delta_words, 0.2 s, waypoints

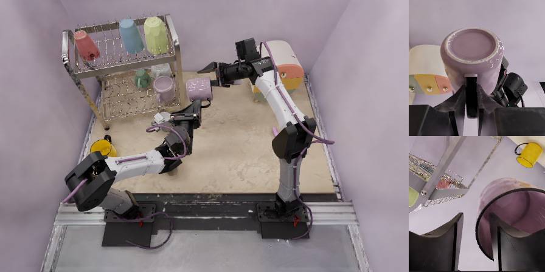R -3 629 599, -81 53 25, 11 55 -82, 34. L -23 661 506, 3 -7 100, -13 -99 -6, 13. Camera 954, 1 87 49, 100 -1 0

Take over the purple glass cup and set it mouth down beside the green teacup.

R right 16 down 2 near 6 tipnear 1 ccw 1 tipright 1 open 2 L left 1 up 3 near 1 tipaway 1 close 13
